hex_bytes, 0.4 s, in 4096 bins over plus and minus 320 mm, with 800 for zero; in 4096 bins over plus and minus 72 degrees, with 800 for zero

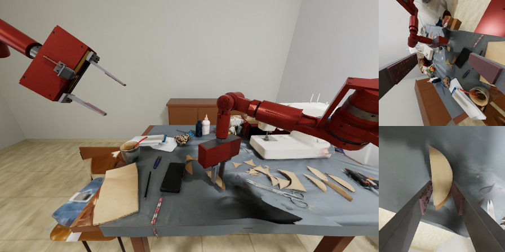R 112 389 396, 0 100 0, 86 0 51, 32. L -222 66 367, 80 60 5, -55 77 -32, 94. Base. Camera 426, 0 38 92, 100 0 0

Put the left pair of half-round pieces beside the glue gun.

8047FE7C57FF803804C7E800800800800800800000800800800
